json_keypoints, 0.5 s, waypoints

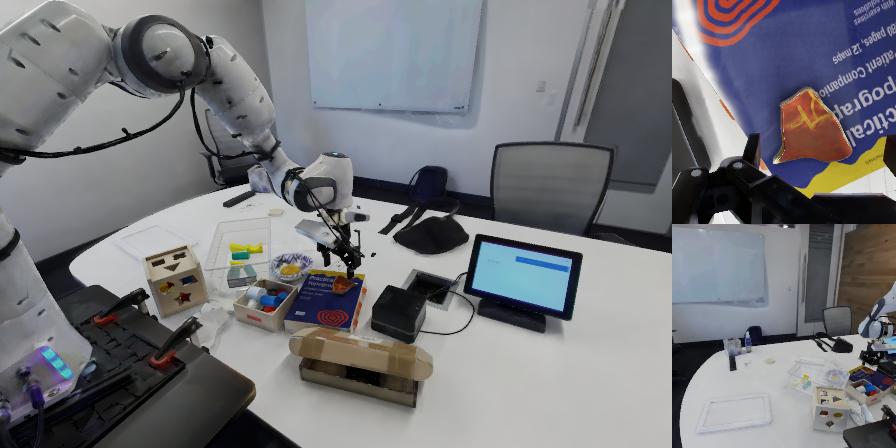R 602 -222 106, -3 -1 -100, 23 97 -1, 88. Camera -60 -638 660, 75 48 -45, 52 -85 -4
{"arm": {"points": [605.9, -221.0, 225.9, 590.2, -274.3, 106.6, 614.7, -169.3, 105.2]}}

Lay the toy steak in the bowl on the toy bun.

{"arm": {"points": [613.3, -223.1, 220.0, 601.6, -276.0, 100.2, 623.7, -170.9, 99.8]}}
